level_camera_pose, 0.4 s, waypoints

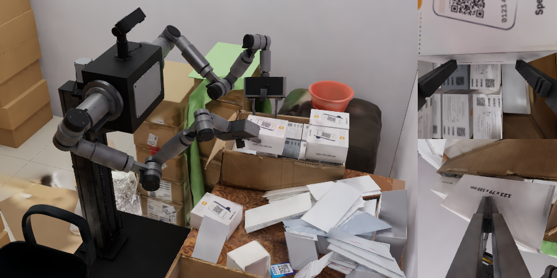R 181 1053 1526, 67 62 41, -73 45 51, 0. L 221 1054 1668, 0 88 -47, -95 15 26, 79. Camera 1331, 0 56 83, 100 0 0
R545763632567562541427545551000 L555763667500588453405515526079

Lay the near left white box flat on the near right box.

R541763629567562541427545552000 L551763662499588452406515529080
